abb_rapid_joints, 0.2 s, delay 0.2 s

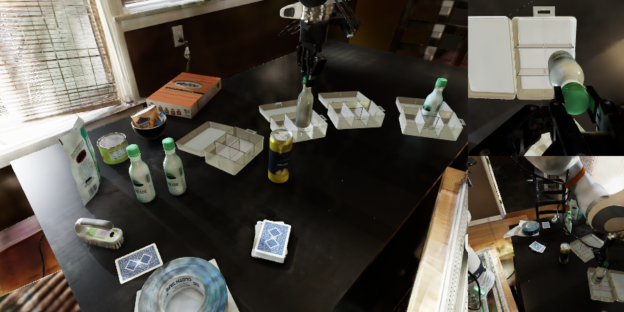R joints -38 21 9 -118 -4 138 -77, 519 -283 200, 0 1 -100, -78 62 0, 28. Camera 195 495 546, 49 -63 -60, -80 -60 -3
MoveAbsJ [-37.5,20.7,9.1,-117.9,-3.9,138.1,-76.5], vmax, fine, tool0;
g_MoveTo 28.1;

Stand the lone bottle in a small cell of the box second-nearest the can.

MoveAbsJ [-37.2,21.7,8.7,-118.1,-4.7,139.4,-75.8], vmax, fine, tool0;
g_MoveTo 0.0;
